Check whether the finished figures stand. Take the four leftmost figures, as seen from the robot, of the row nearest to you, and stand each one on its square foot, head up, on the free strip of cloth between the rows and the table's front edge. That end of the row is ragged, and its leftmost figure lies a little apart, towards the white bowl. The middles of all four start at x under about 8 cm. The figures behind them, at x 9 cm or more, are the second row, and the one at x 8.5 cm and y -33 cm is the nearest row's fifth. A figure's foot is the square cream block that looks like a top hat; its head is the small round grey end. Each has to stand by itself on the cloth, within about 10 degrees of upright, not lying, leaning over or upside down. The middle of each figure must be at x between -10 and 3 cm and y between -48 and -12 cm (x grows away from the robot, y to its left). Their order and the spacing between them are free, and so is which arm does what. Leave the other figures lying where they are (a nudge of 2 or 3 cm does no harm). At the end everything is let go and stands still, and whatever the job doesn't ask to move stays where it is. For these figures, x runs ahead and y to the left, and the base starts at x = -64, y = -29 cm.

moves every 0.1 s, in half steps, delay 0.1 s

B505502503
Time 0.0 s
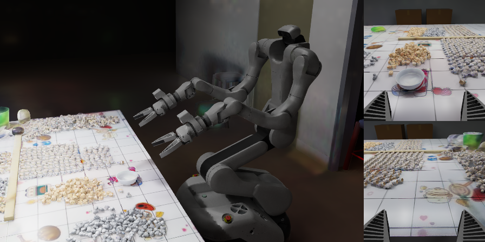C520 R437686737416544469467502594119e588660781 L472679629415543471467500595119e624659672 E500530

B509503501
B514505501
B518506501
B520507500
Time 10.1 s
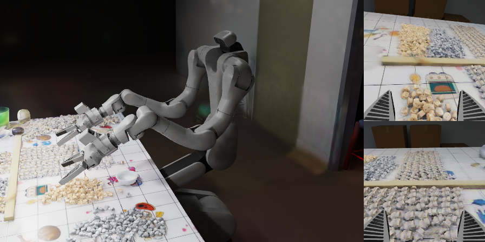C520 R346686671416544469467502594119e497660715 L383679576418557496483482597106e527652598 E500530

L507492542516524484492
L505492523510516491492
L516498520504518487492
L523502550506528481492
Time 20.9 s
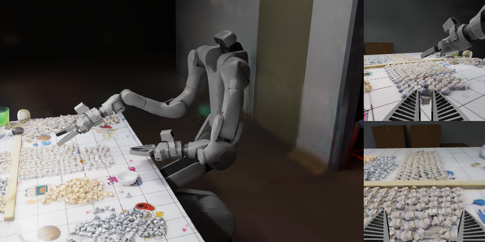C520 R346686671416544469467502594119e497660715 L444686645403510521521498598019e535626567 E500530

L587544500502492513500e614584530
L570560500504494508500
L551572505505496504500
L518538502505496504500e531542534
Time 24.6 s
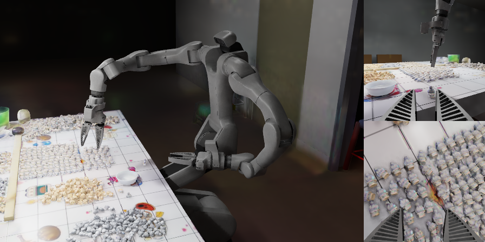C520 R394689659483598486402485513068e449607731 L488689636401499516516500599032e584634570 E500530

R600498492530466487492 L497498497e530498510
R596504490530464485492 Le536498512
R553504488523470489492 L513510504
R511504487515478494492
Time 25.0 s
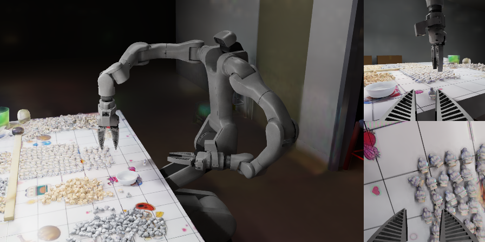C520 R415691660496600505401497489055e448596723 L487689635401499516516500599032e587633571 E500530

R495502490507490498492e505472468 L496496494
R496498492502496501492e503478484 L495496496e519498506
R494492494499498502492 Le518500508
R498498499500500500492 L506506502
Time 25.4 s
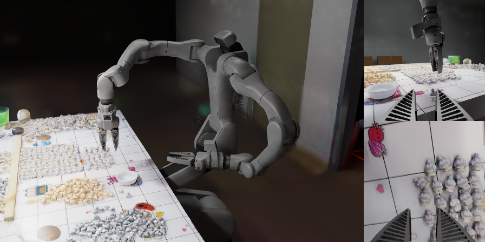C520 R415692659498599510402500482042e449592717 L487689635401499515515500599032e589633572 E500530

R498498499500500500493
L496498499
L498498499
hold
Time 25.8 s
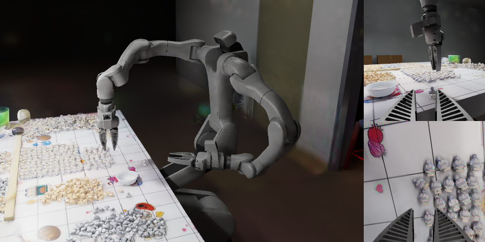C520 R415691659497599510402499482034e449592717 L487689635401499515515500599032e590633572 E500530

hold
hold
hold
R501504498500500500495
R501508496500500500495
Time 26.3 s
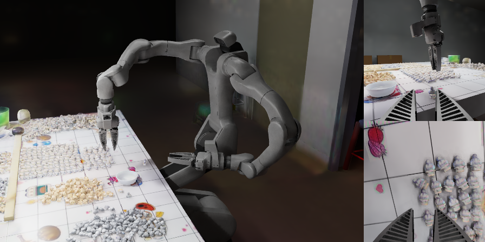C520 R415691659498599510402499482032e449592716 L487689635401499515515500599032e590633572 E500530

R504512495500500500495
R504514495e502490488
R504514493e503486486
R495504490
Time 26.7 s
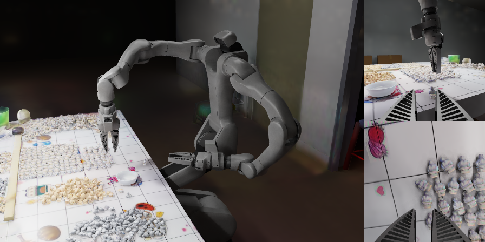C520 R416694659499599510402500482027e450592715 L487689635401499515515500599032e590633572 E500530

R496506492
R499510496
R501514496
R503514497e504496489
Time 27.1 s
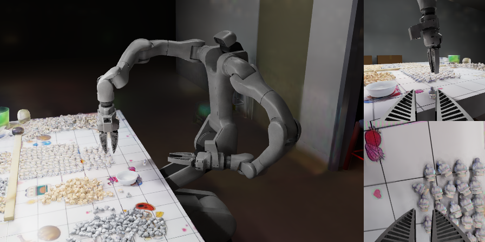C520 R416695657497599510402499482027e450591714 L487689635401499515515500599032e590633572 E500530

R503514499502502501500e503492491
R496506494
R497512495
R500520500
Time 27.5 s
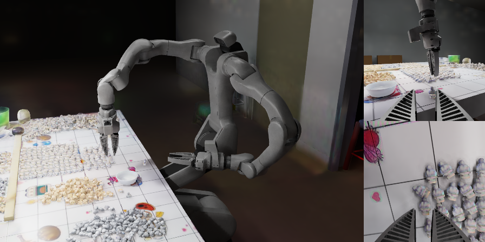C520 R416697657497599511401499483027e451591712 L487689635401499515515500599032e590633572 E500530

R502522501
R502520501
R500516500
R502514501e501496498
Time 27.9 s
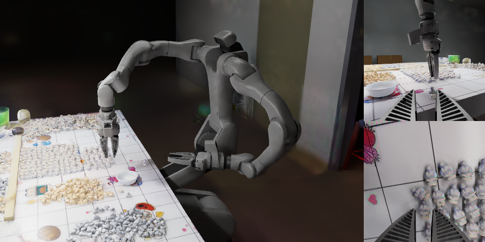C520 R416700656498599511401499483027e451593711 L487689635401499515515500599032e590633572 E500530

R500512500e501494498
R495504496
R496504499
R500508500
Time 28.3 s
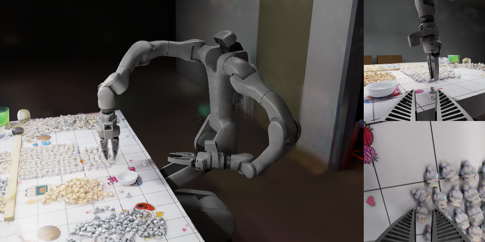C520 R416702657498599511401499483027e451592711 L487689635401499515515500599032e590633572 E500530

R500506500
R500506500
R501506498
R501508498
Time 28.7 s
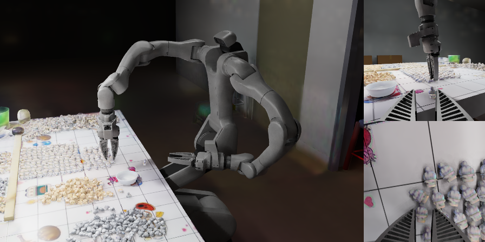C520 R415702656497599511401499483027e451593711 L487689635401499515515500599032e590633572 E500530

R502508501e501494498
R502506501e500492500
R500500500500500500500 B500500500
R500500500
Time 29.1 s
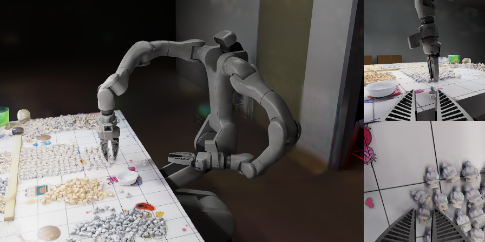C520 R416703656498599511401500483027e451592710 L487689635401499515515500599032e590633572 E500530

hold
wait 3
R500498500
R500494500
R500496500499506502500
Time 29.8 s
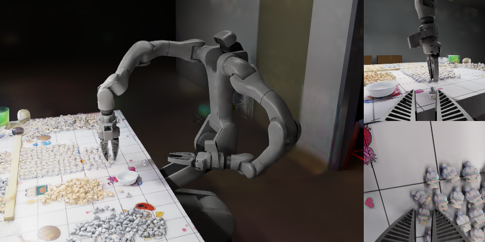C520 R416703656498599511401500483027e451592710 L487689635401499515515500599032e590633572 E500530

R500500500499514502500
R503502499498516499500
R504506501498516499500
R504504499500510500500
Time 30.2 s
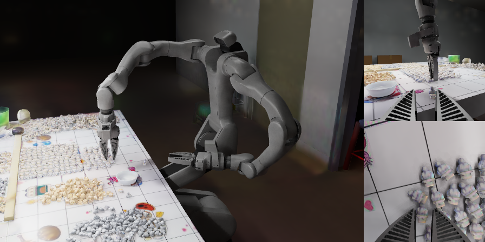C520 R416703656498599510400499491027e452593709 L487689635401499515515500599032e590633572 E500530

R504504501e502496494
R504502499
R499498497
hold
